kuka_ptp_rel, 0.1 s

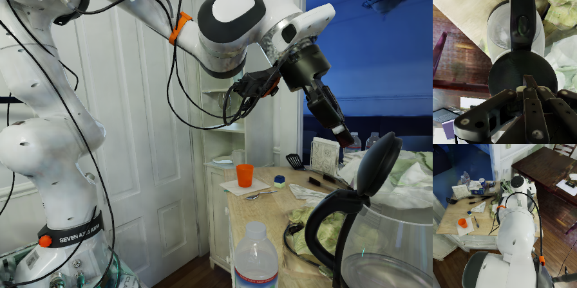R joints -50 -13 -7 -133 -22 148 39, 302 -505 305, 10 -49 -86, 98 19 0, 0. Camera -124 -618 384, 70 69 -20, 70 -72 -4

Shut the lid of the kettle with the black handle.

PTP_REL {A1 0.06, A2 2.29, A3 -0.58, A4 1.98, A5 0.70, A6 0.48, A7 -0.93}
